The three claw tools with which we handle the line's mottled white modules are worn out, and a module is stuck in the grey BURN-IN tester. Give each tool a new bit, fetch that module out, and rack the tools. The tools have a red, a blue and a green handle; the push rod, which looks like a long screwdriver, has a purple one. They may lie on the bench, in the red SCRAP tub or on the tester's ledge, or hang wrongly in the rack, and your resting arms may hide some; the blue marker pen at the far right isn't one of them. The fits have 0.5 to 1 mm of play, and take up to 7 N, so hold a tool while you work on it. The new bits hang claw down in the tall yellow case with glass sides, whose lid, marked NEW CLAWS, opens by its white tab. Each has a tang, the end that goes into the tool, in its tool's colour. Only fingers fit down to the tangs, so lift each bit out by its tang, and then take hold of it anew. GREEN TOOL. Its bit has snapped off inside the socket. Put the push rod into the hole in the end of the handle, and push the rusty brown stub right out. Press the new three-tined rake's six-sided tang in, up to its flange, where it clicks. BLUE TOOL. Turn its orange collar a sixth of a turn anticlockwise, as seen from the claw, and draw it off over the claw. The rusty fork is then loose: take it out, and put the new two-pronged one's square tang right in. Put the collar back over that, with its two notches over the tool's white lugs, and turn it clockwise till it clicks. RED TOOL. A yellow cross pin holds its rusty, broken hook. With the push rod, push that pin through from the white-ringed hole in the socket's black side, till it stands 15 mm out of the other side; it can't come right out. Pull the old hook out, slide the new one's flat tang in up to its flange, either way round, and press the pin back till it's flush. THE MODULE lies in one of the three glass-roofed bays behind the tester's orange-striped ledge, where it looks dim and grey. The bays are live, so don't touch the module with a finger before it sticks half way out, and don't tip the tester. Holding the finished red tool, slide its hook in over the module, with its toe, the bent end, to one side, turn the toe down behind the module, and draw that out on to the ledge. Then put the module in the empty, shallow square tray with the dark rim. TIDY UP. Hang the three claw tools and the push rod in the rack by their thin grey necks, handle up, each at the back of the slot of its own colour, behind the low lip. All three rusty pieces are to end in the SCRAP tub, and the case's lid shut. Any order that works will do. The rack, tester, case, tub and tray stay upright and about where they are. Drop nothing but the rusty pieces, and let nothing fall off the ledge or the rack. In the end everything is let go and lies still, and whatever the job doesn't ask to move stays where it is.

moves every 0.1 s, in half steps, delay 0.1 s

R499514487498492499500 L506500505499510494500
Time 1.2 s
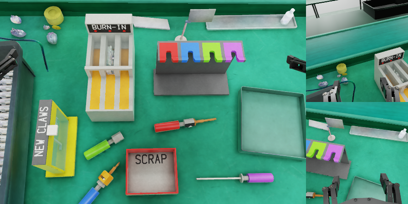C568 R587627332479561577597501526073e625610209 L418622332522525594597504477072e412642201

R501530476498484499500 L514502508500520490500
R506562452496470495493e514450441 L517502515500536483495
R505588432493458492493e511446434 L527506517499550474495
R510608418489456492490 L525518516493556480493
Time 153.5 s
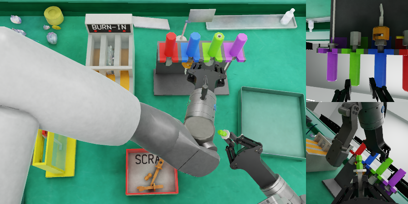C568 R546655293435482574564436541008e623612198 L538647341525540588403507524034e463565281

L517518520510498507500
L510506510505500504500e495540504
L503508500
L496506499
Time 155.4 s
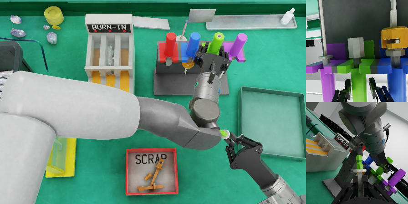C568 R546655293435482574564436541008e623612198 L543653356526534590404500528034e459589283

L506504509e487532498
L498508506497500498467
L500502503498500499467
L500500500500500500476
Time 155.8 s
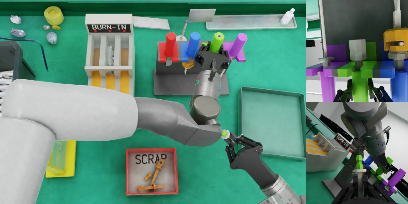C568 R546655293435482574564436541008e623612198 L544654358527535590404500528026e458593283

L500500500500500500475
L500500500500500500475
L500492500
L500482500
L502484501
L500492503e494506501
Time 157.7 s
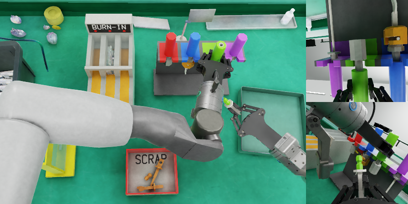C568 R551659314428497569563457565008e625611212 L544652349526535590404501528026e454594283

L499488440498506493490
L490458446488514476490e424492502
L483434453481524459490e378486497
L470424460483524448490
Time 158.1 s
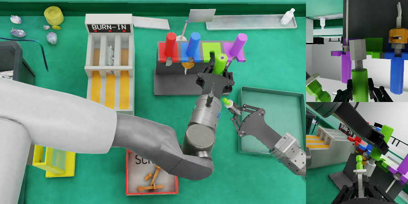C568 R551659314428497569563457565008e625611212 L544648337538537585408515535026e445594283

L468432456489522447490
L459450455493520445490
L456462452497518446490
L454482458502512454490e426538453
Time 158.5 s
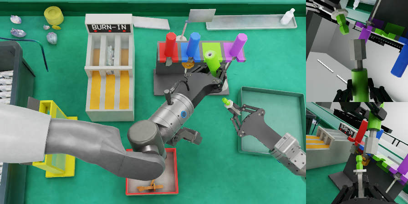C568 R551659314428497569563457565008e625611212 L536633327566517573432554549026e419597276

L457494464505508459490
L469508472505506474490
L479514482501504486490
L490506493500502493490
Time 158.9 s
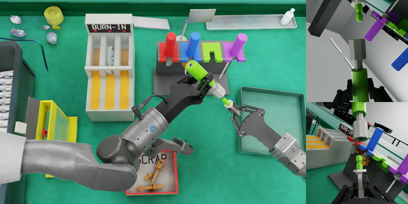C568 R551659314428497569563457565008e625611212 L530631322572499570448565554026e409603269

L496506499
hold
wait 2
R497496500490490500493
R494492498479480502493
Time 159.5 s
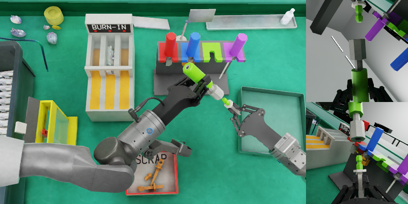C568 R551659314427498568562459567008e625610212 L530632322572499570448566554026e408604268

R497486500479476502493
R496488499478476503493
R498490503478478503493
R498490503479476502493
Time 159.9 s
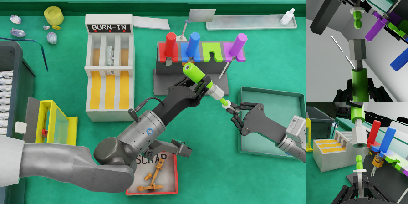C568 R548656312415506551549477584008e627607217 L529632321572499570448566554026e408604268

R499490504479476502493
R499488504478478503493
R501492506487488501493
R502496507
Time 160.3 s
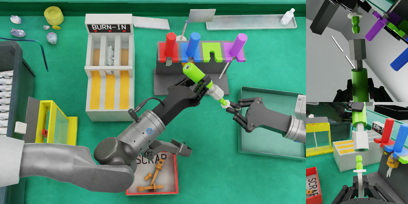C568 R548654312408511537536489593008e626607221 L529632321572499570448566554026e408604268

hold
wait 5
R496496502
R492490504
R489486505
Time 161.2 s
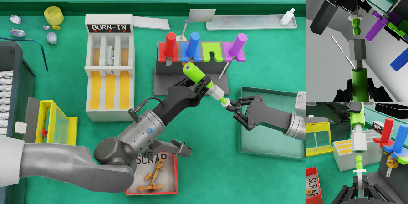C568 R547654313408512537536490593008e626607221 L529632322572499570448566554026e408604268

R488484506
R488484506
R489484505
R490486503
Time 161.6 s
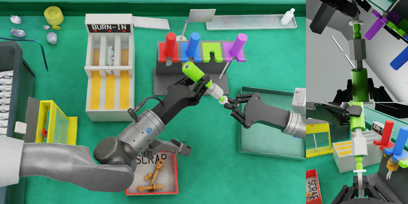C568 R546652314408513537536490593008e627606222 L529631322571499570448566554026e408604268

R492488501 L504502495
R493488500 L504502495
R493488500 L504502495
R493488500 L504502495
R493488500 L504502495
R494490501 L504502495
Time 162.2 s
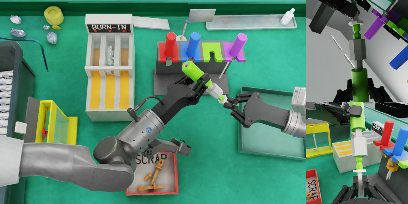C568 R544651313408512537536490593008e627606222 L529632322571499570448566554026e408604268

hold
hold
hold
hold
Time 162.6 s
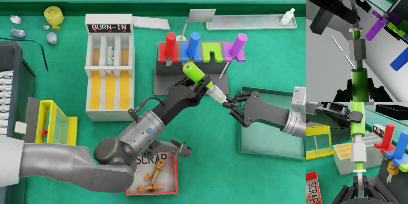C568 R544651314408512537536490593008e627606222 L529632322572499570448566554026e408604268

R497496500 L500500500
R493492500499502502493 L501502498
R493490500 L501504496499500502490
R494490498 L502508494
R493488500503500502493 L505510494
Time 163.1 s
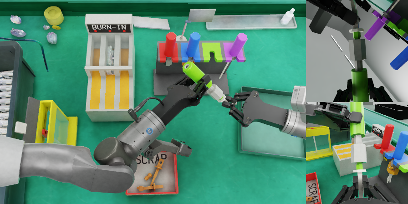C568 R544650314408512538537491593008e627606222 L529631322571499570448566554026e408604268

R490486500 L506512492498502503490
R490484500 L505516489496504505490
R487482501502498504493 L505516489496504505490
R493488502 L500508497
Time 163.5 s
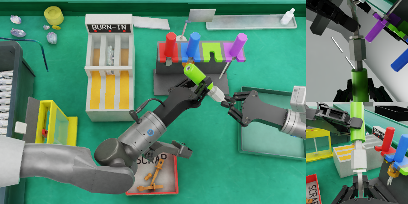C568 R542649313408511537536490593008e627605221 L530632321572500569448566554026e409604269

R495490504 L497504500500500500490
R493492502 L499504502
R492492504500500500493 L499502502
R494498501498500499493 L498500503500498500490
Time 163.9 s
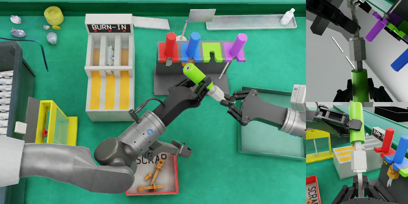C568 R542648314408511538537490593008e627606222 L530632321572499570448566554026e409604268

R498502499 L496496505
R500502497 L498496503
hold
L498498503
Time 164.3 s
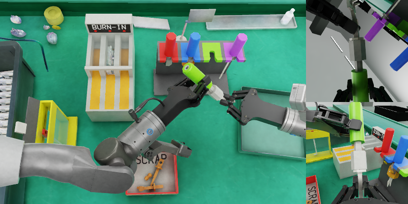C568 R542648314408511538537490593008e627606222 L529632321571500570447566554026e408604268

L498498503
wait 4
R501502498498500499523
R501502498498500499523
R500500500498500499518
hold
hold
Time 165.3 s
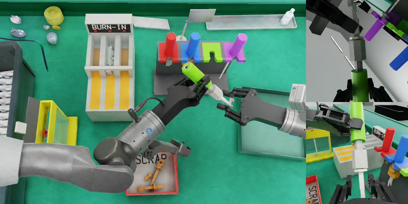C568 R542649314408512537537491593029e627605222 L529632322571500570447566554026e408604268

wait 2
R516498495
R527496490
R528500489
R518502493
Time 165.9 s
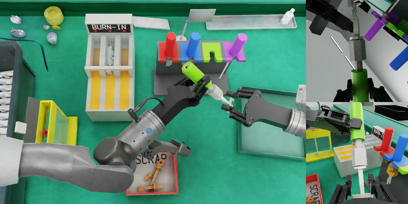C568 R545648313408511537536491593030e628603221 L529632322571500570447566554026e408604268

R515502493
R515500493
R516500495
R515500496
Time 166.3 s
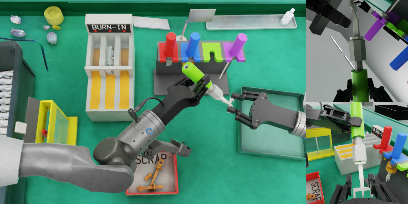C568 R548648311408512537536491593030e629601220 L529632322571500570447566554026e408604268

R515500496
R515500493
R514502495
R507502498
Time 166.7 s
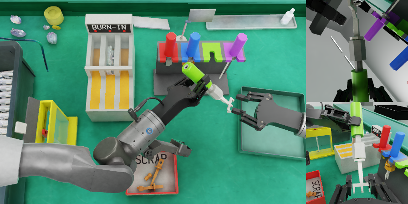C568 R551647310408512537537491593030e629600219 L529632322571500570447566554026e408604268

hold
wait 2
L507508490501496508490
L513516482501492516490
L532532474501486533490
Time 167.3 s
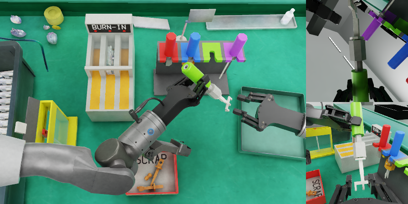C568 R551647310408512537537491593030e629599219 L529633321569502572443563553026e411603270

L538544478502478548490
L549544501504478552490
L550544527505478554490
L544542565505476554490
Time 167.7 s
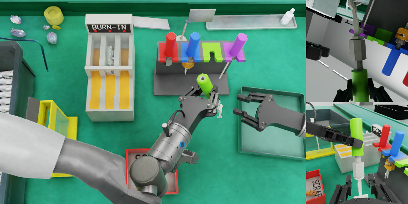C568 R551647310408512537537491593030e629599219 L536643321551523583417538541026e428600279

L543538586505476551490
L534526589504480538490
L525520581503486530490
L513514557503490520490
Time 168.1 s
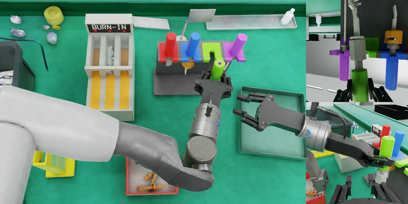C568 R551647310408512537537491593030e629599219 L543651337528534590404508528026e449598283

L508506536502494511490
L504506515
L502504504
hold
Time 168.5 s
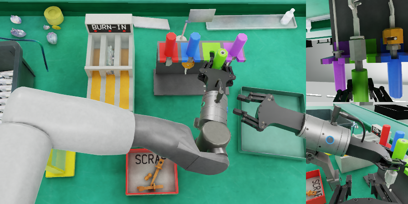C568 R551647310408512537537491593030e629599219 L544652344522535591403500524026e455598282

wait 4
L500504507
L498504513
L498502523
L497502530
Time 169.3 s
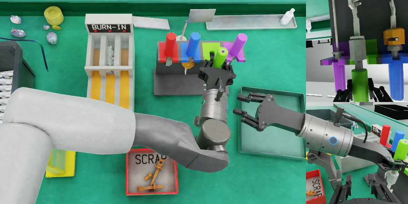C568 R551647310408512537537491593030e629599219 L545652345523535591403500524026e455599282

L495500534e492512497
L496500532e492514497
L495502531
L496498529
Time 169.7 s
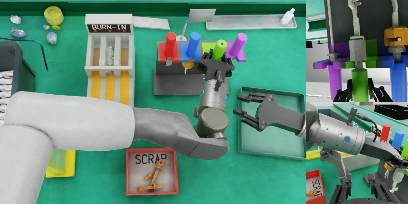C568 R551647310408512537537491593030e629599219 L545653352523536591403500525026e455600282

L497498520
L499498514
L499500514
L498500516e495514496
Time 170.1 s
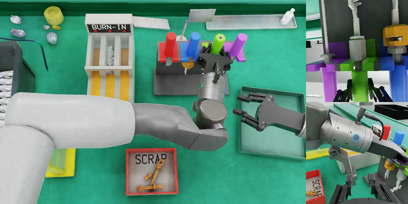C568 R551647310408512537537491593030e629599219 L544653356523535591403500524026e455601282

L500500510e494518495
L499506504
L498512503
L498512503
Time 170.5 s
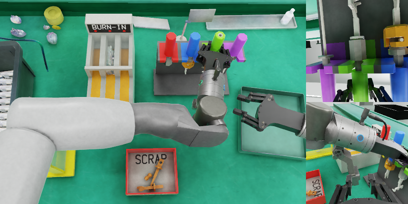C568 R551647310408512537537491593030e629599219 L544653357523536591403500524026e455603281

L499506502
hold
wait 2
L500502500501502498514
L500502500501502498511
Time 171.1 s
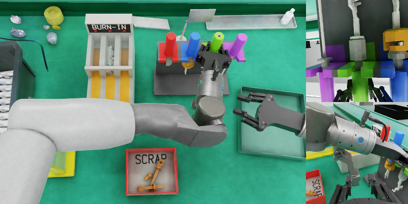C568 R551647310408512537537491593030e629599219 L544654358523535591403501525026e455603281

L497502500500500500509
L500500500
hold
hold
